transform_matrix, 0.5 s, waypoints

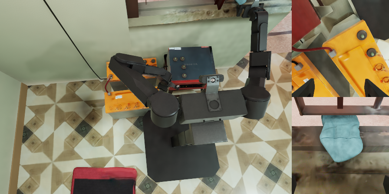R 647 -401 938, 89 0 -47, 0 -100 1, 99. L 270 128 633, 2 -2 -100, -87 50 -3, 56. Camera -165 293 1837, 29 -2 -96, -8 -100 0
right matrix: 0.465 0.005 0.885 0.647 0.009 -1.000 0.001 -0.401 0.885 0.007 -0.465 0.938; gripper: 0.099
left matrix: -0.496 -0.868 0.020 0.270 -0.868 0.496 -0.021 0.128 0.008 -0.027 -1.000 0.633; gripper: 0.056

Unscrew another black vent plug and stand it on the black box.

right matrix: 0.466 0.005 0.885 0.647 0.009 -1.000 0.001 -0.401 0.885 0.007 -0.466 0.937; gripper: 0.100
left matrix: -0.879 -0.477 -0.003 0.234 -0.477 0.879 -0.009 0.209 0.007 -0.007 -1.000 0.503; gripper: 0.058
